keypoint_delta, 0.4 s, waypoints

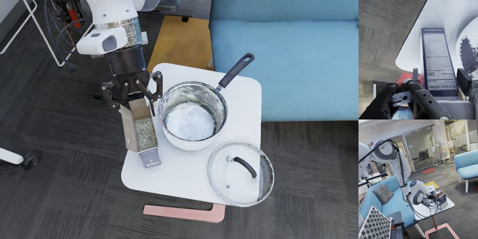R -95 487 261, 14 83 -54, 97 0 25, 55. Camera 591, 0 89 45, 100 0 0

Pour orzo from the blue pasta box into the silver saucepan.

R501507496506499498497499496
